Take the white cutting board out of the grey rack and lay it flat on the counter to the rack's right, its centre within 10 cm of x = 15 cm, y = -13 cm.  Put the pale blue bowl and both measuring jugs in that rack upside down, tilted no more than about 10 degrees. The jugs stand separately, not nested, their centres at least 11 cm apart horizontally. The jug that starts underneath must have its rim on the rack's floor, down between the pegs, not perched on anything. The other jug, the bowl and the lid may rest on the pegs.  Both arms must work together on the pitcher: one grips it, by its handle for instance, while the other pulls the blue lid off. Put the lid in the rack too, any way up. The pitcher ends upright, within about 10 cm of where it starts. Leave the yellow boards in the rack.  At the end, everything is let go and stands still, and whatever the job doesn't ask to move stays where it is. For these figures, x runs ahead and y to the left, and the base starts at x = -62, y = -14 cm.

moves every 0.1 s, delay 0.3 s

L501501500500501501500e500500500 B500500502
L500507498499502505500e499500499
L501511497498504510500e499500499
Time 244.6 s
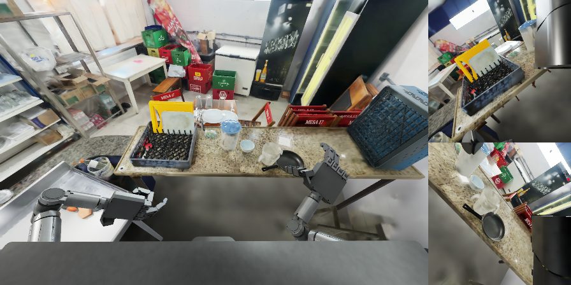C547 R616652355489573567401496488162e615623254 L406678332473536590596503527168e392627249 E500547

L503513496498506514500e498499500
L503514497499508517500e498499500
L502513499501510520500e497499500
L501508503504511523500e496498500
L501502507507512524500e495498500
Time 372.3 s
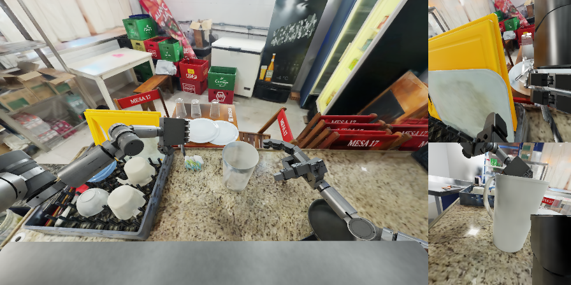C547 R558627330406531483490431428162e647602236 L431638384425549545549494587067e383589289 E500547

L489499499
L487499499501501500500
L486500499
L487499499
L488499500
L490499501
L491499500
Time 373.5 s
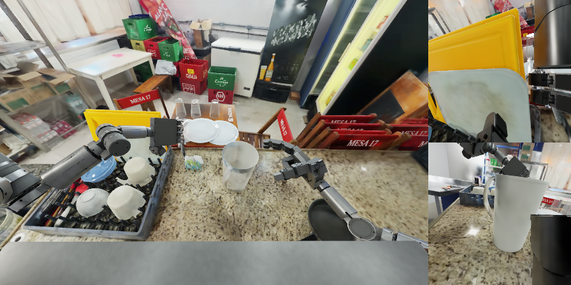C547 R558627330406531483490431428162e647602236 L422637383426548547550492586067e374589287 E500547

L497494488
L498494488
L499495488
L499496487
L498496487
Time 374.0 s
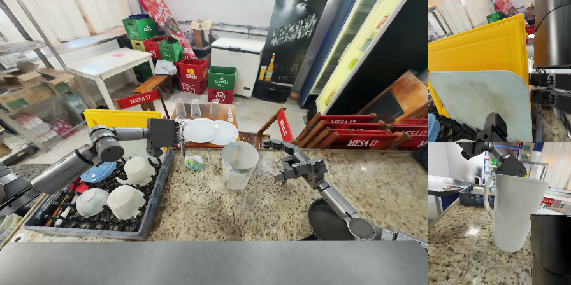C547 R558627330406531483490431428162e647602236 L421634378426549547550492586067e369590285 E500547

L499496488
L499495489500500499500
L499497494
L499494496500498497500
L499489493499497495500
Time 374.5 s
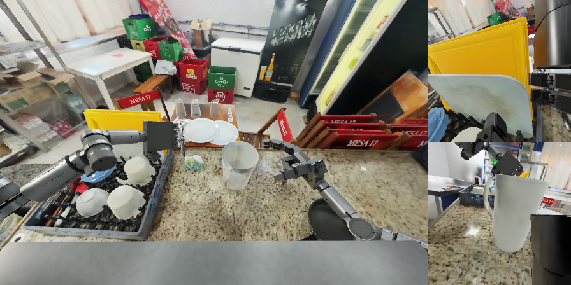C547 R558627330406531483490431428162e647602236 L421632371426549547550492586067e365591283 E500547

L497485495499496492500
L497482498499495488500
L494482499498494486500
L491482499498493485500
L494490500499496492500
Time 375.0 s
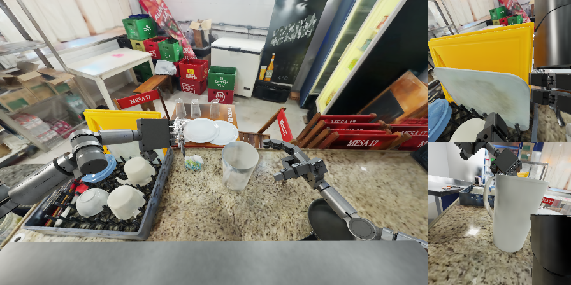C547 R558627330406531483490431428162e647602236 L420628367429556543545490589067e361591280 E500547

L497498500
L500500500
hold
hold
hold
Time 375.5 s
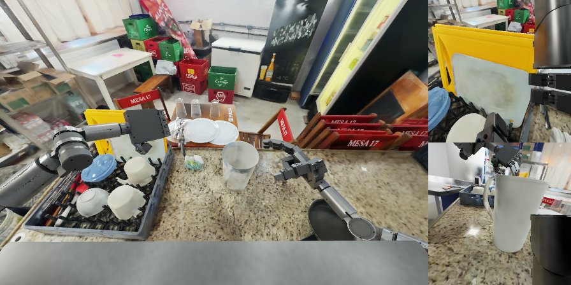C547 R558627330406531483490431428162e647602236 L417621368438569536535484592067e356590278 E500547

hold
L504503503499500503500
L508506505499499505500
L508503503499499503500
L508504503499499504500
L509506506499499506500
L508504504499500503500
L508504504499500503494
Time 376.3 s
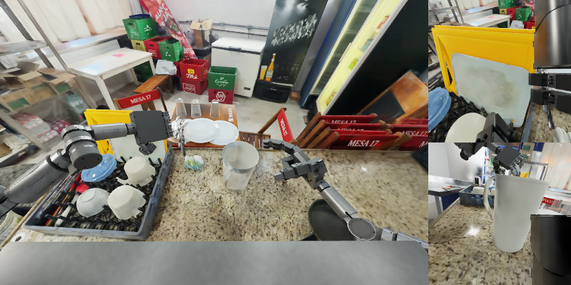C547 R558627330406531483490431428162e647602236 L419624369433566534535488593067e361591281 E500547

L509507505499499506494
L508504503499499504500
L508504503499499503500
L509506506499499505500
L507504504499500504500
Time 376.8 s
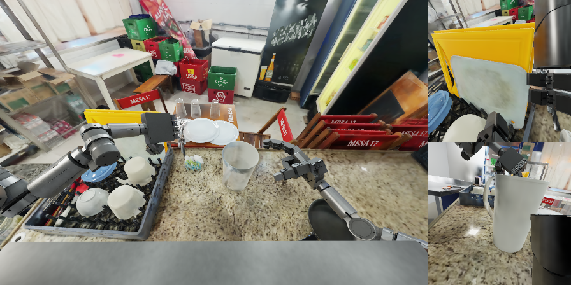C547 R558627330406531483490431428162e647602236 L424627371427560531534493594062e371592285 E500547

L507504504499499504495
L508506506499499506495
L507504503499500503500
L506504505499499503500
L506506508499499505500
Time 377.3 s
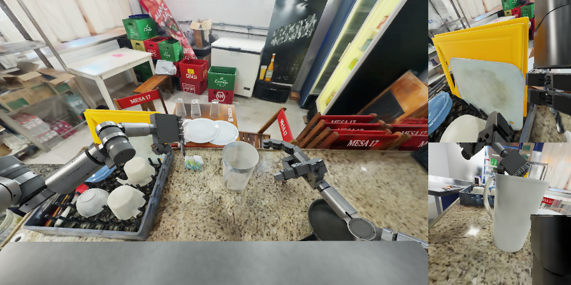C547 R558627330406531483490431428162e647602236 L427631374421555528532498595059e379591287 E500547

L505503505
L503503505500499502494
L503505507499499503494
L503505506499500503500
L503503507500500502500
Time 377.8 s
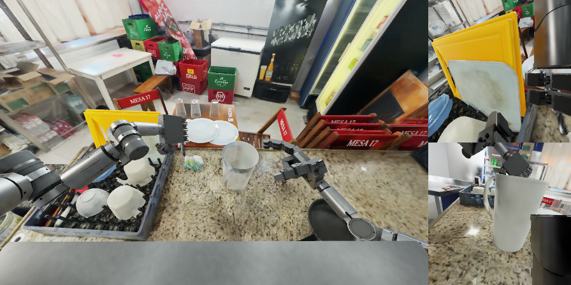C547 R558627330406531483490431428162e647602236 L429634377417550526531502595056e387590290 E500547

L503504507499499502500
L502504506499499502500
L502502505500500502500
L502502504500500502493
L502503504500500502493
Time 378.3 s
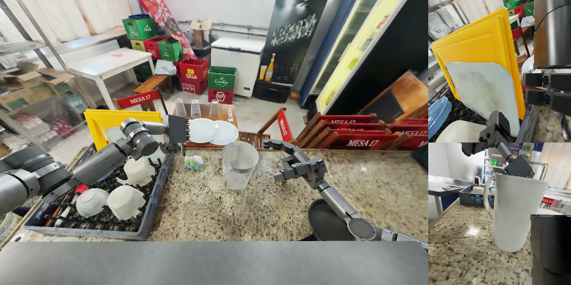C547 R558627330406531483490431428162e647602236 L431637381415546524530504595053e394587291 E500547

L501502504
L501501504499499501500
L501502504
L502501503500500501500
L501501502
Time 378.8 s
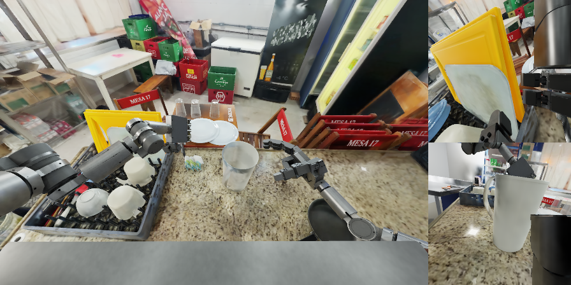C547 R558627330406531483490431428162e647602236 L431638383413543524529506595047e398585292 E500547

L501501502
L501501502500500501500
L501500502
L501500502
L501501502499500501500
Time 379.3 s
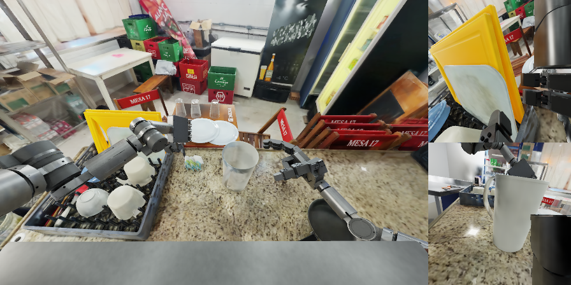C547 R558627330406531483490431428162e647602236 L431640384412541524529507595047e402583292 E500547

hold
L501500501
L501500502500500501500
L501500502
L501500502
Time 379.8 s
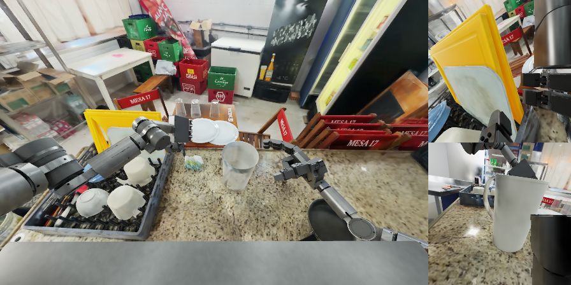C547 R558627330406531483490431428162e647602236 L432640385412540523529508595047e405581292 E500547

L500501502
L501501502500499501500
hold
hold
hold
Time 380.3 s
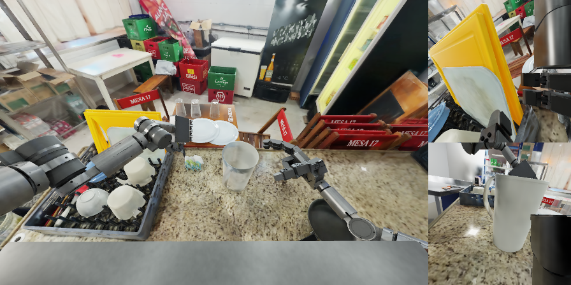C547 R558627330406531483490431428162e647602236 L432641386411539523528508596047e407579292 E500547

hold
hold
hold
hold
hold
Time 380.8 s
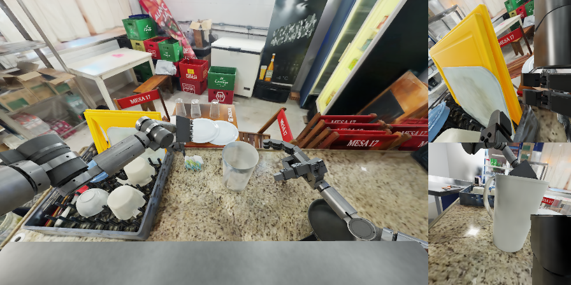C547 R558627330406531483490431428162e647602236 L432641386411539523528508596047e409578292 E500547

hold
L499499501
L498500501
L498500500
L497500500
L498499501
L497499501
L498500500
hold
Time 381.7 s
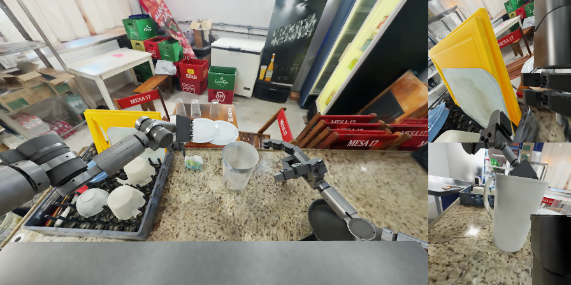C547 R558627330406531483490431428162e647602236 L432641387411539524529508596047e409578292 E500547

L498500500
L497500501
L497500501
L498499500
L498500500
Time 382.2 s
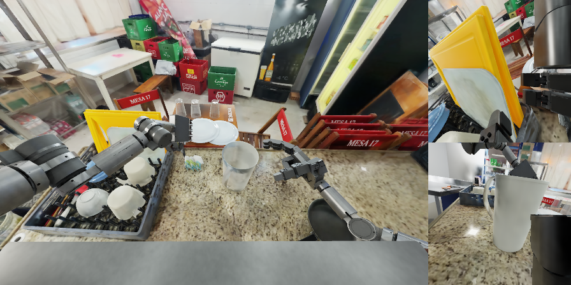C547 R558627330406531483490431428162e647602236 L431641387411539523529508596047e408579293 E500547

L498500501
L497500501
L498499500
L498499500
L498500501e503502499
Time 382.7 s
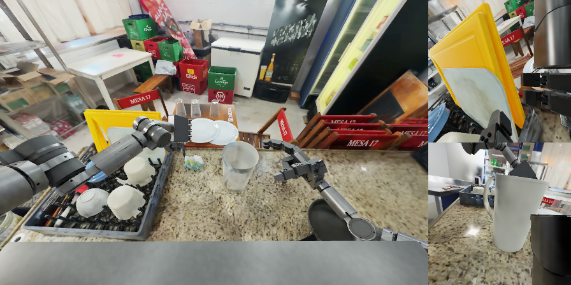C547 R558627330406531483490431428162e647602236 L430641387411539523528508596047e407579293 E500547

L498500501e503502499
L499501500
L497500500
L497499500
hold
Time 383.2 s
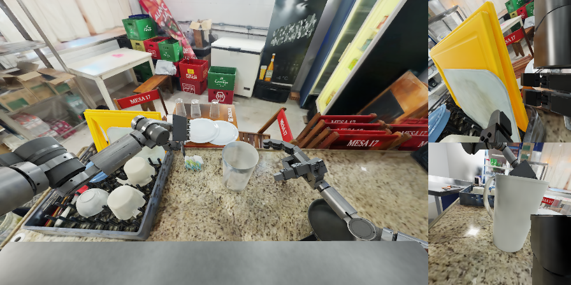C547 R558627330406531483490431428162e647602236 L428641388411539523528508596047e407580293 E500547

L498500501
L498500501
L498500500
L498500500
L497500500
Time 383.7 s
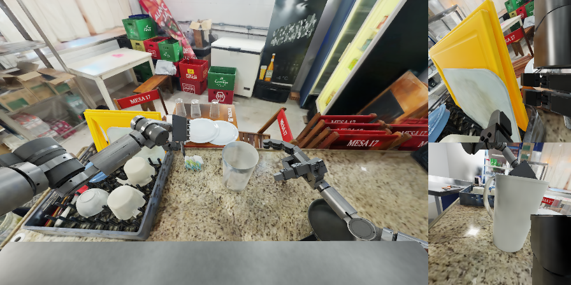C547 R558627330406531483490431428162e647602236 L428641388411539523528508596047e406580293 E500547

L497500500
L497500501
L498499501
L498499500
L498500500
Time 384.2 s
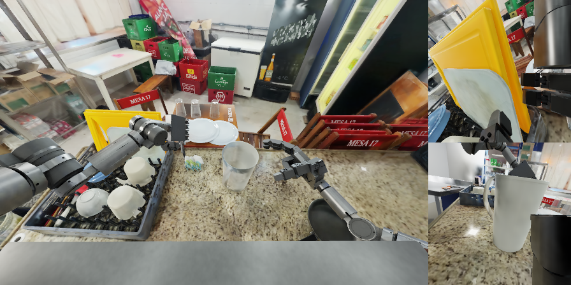C547 R558627330406531483490431428162e647602236 L427641388411539523528508596047e405581293 E500547

L500500500
L500500500
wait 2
L500499499
L500498498
L500499498
L500499497
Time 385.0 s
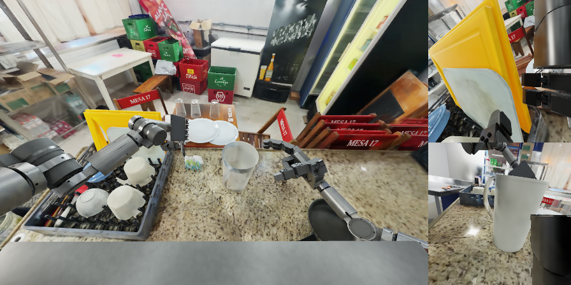C547 R558627330406531483490431428162e647602236 L426641388411540523528508596047e404581293 E500547

L500499497
L499499498
L500499498
L500498498
L500498497
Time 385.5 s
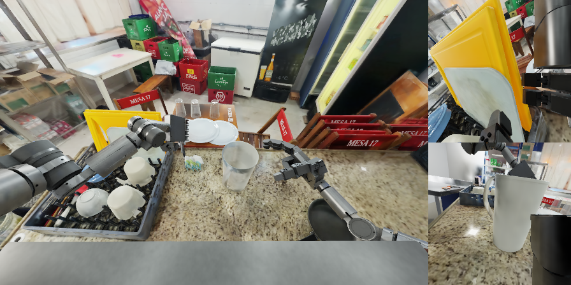C547 R558627330406531483490431428162e647602236 L426641387411540523528508596047e403582292 E500547

L500499497
L499499498
L499499498
L500499498
hold
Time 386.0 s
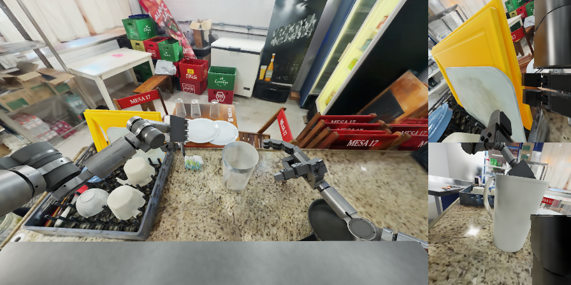C547 R558627330406531483490431428162e647602236 L426640386411540523528508596047e401584292 E500547

hold
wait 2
L500499500500501504500
L500499500501503507500
L500499499501503507500
L500499500500503507500
